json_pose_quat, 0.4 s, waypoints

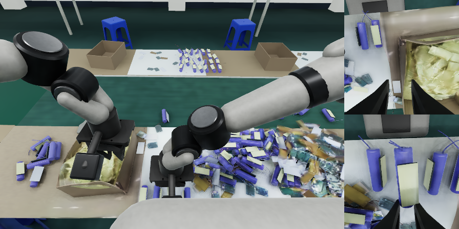R 255 57 59, -1 -1 -100, -1 100 -1, 17. L 280 192 163, -9 1 -100, 8 100 0, 27. Base. Camera 64 59 526, 70 -1 -72, -1 -100 0
{"right": {"position": [0.255, 0.057, 0.059], "rotation": [0.006, 0.004, -1.000, 0.003], "gripper": 0.017}, "left": {"position": [0.280, 0.192, 0.163], "rotation": [0.043, -0.042, -0.998, -0.003], "gripper": 0.027}, "base": [0.000, 0.000, 0.000]}

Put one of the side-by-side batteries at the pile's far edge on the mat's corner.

{"right": {"position": [0.257, 0.058, 0.060], "rotation": [0.003, 0.003, -1.000, 0.001], "gripper": 0.012}, "left": {"rotation": [0.043, -0.042, -0.998, -0.002], "gripper": 0.028}}
